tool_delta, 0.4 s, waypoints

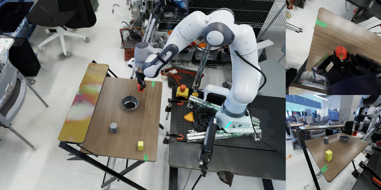R -6 1068 968, -2 100 1, 28 1 -96, 42. Camera 1174, 1 77 64, 100 -1 0

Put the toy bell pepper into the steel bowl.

R420556489499501500460
